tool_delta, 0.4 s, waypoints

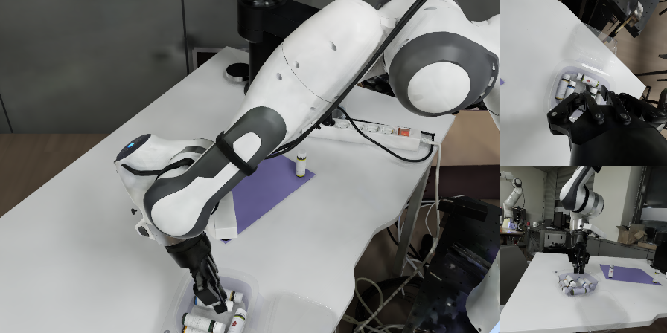R -57 869 623, 38 90 -22, 8 -27 -96, 32. Camera 962, 0 65 76, 100 0 0

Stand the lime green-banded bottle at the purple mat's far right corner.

R512492498490489452499
